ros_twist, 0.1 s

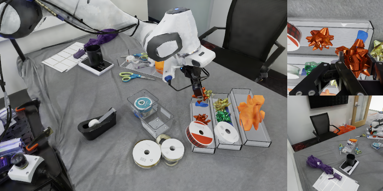R 756 -374 96, 21 -24 -95, 70 71 -3, 40. Camera 269 -721 619, 40 62 -67, 81 -58 -6

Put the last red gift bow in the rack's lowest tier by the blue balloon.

twist: {linear: {x: 0.002, y: -0.015, z: -0.010}, angular: {x: 0.00, y: 0.01, z: 0.02}}
gripper: {position: 0.040}
